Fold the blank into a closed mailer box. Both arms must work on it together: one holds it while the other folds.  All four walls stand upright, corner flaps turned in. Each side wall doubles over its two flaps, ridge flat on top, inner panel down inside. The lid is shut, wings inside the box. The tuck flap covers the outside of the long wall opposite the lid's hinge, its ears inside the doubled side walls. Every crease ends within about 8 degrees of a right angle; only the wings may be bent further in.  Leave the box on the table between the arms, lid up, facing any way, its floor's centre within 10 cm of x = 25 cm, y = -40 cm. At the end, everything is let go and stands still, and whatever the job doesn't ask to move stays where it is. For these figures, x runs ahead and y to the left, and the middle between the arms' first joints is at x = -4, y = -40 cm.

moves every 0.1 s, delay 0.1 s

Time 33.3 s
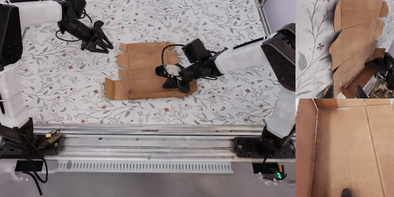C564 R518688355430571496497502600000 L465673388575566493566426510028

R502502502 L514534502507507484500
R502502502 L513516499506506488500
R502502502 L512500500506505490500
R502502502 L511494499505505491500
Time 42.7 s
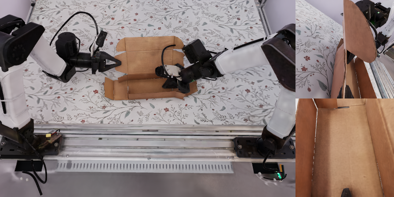C564 R517688355430571497496501600000 L477667368600508500505443418001

R502505500 L498501506
R502504501 L499501506
R502504501 L499501505
R502504501 L499500505
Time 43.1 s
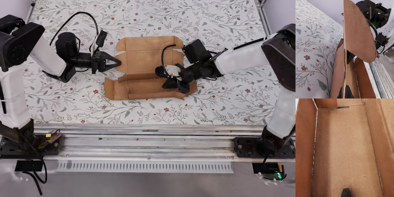C564 R517688355430571497496501600000 L477667368600508500505442419001

R502504501 L499500505
R502504500 L499500505
R502504500 L499499504
R502504500 L500499503
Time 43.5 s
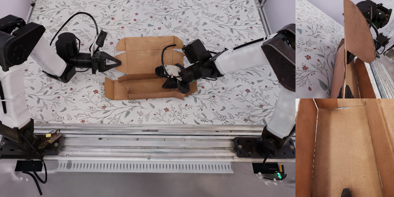C564 R517688355430571497497501600000 L477668369600509501506442419001

R502504500 L500499502
R502504500 L500499502
R502504500 L500499504
R502504500 L500499505
R502504500 L500499505
R502504500 L500499505
R502504500 L500499504
R502504500 L500499504
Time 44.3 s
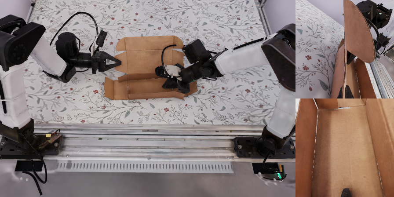C564 R518688355430571497497501600000 L477668369600508501506442419001

R502504500 L500499504
R502504500 L500499503
R502504500
R502504500
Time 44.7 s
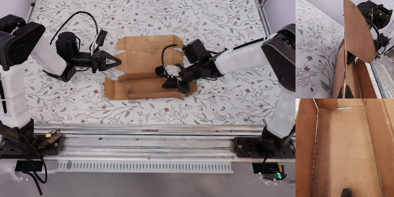C564 R518688355430571497497501600000 L477668370600508501506442419001

R502504500
R502504500
R502504500
R502504500
R502504500
R502504500 L500499500500500501514
R502504500 L500499500500500501514
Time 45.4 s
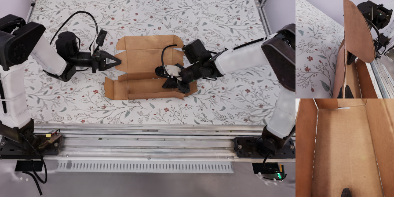C564 R518688355430571497497501600000 L477667370600508501506443418002

R502504500 L500499499500500500512
R502504500 L499501495
R502504500 L499502494
R502504500 L499502494
